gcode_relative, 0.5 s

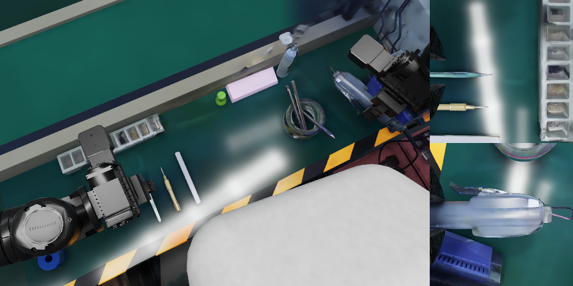R 386 -354 110, 15 -18 -97, 63 -74 24, 31. L 219 230 102, 13 5 -99, 35 -94 0, 26. Camera 148 58 846, 23 -2 -97, -7 -100 0

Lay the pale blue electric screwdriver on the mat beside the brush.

T1 G91 G1 X-3.0 Y19.0 Z14.2 A0.0 B0.2 C8.4 S0.0
T2 G91 G1 X0.0 Y0.0 Z0.0 A0.0 B0.0 C0.0 S27.0
